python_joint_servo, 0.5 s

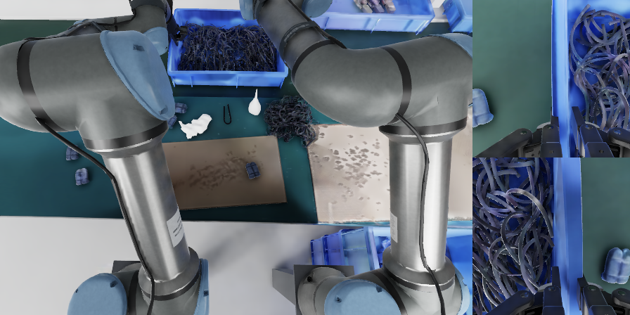R joints -75 -141 -57 -72 90 14, 811 -161 60, 0 0 -100, 0 -100 0, 15. L joints -81 -133 -80 -38 87 8, 814 231 61, 34 0 -94, 0 -100 0, 15. Camera 91 -14 769, 37 1 -93, 2 -100 -1
right.servo_j([-1.309, -2.465, -0.987, -1.257, 1.573, 0.249])
right.gripper.move(0.015)
left.servo_j([-1.408, -2.317, -1.394, -0.659, 1.517, 0.138])
left.gripper.move(0.015)

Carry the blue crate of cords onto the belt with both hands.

right.servo_j([-1.309, -2.467, -0.992, -1.251, 1.573, 0.249])
right.gripper.move(0.048)
left.servo_j([-1.408, -2.320, -1.394, -0.655, 1.518, 0.138])
left.gripper.move(0.048)
